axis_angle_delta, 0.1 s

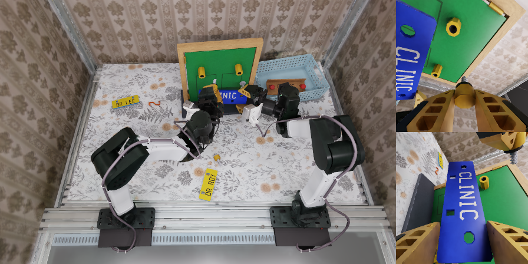R 403 -114 176, 48 87 -12, 34 -6 94, 58. L 374 -10 267, 98 -19 10, 0 48 88, 24. Camera -181 22 950, 49 3 -87, 0 -100 -3

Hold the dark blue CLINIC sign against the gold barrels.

right position: 1.6 0.0 3.2; rotation: -0.11 -0.97 0.23 17.8; gripper: 1.7
left position: -0.5 2.0 -3.6; rotation: 0.35 0.36 0.87 12.8; gripper: 0.0
